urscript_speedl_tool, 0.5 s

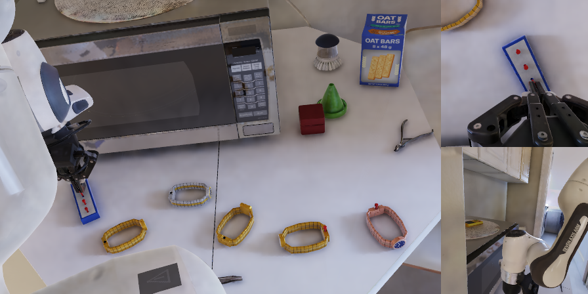R -392 651 665, 0 100 1, -100 0 4, 5. Camera 691, -10 66 74, 99 15 0

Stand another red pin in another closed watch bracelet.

speedl(in_tool([0.018, -0.056, -0.040, -0.01, 0.01, -0.07]), a=5)
rq_move(255)
